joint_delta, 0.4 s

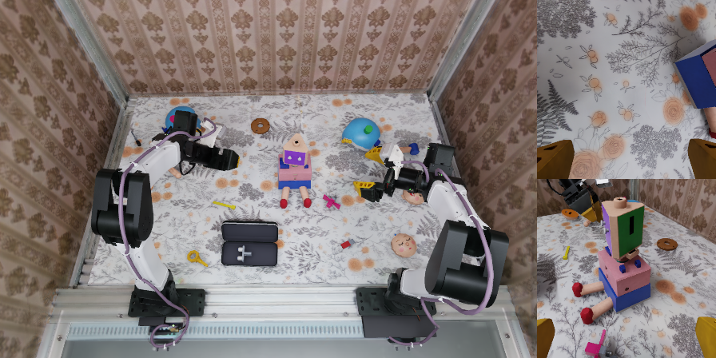R joints -17 78 43 -21 -71 -55, 307 -228 184, 43 86 -28, 89 -45 1, 92. L joints -9 104 70 -28 32 6, 401 157 99, 30 -58 -76, -44 -79 43, 72. Camera -154 6 958, 49 2 -87, 0 -100 -3

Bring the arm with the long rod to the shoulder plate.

R500500500500500500499 L515478535416358338499
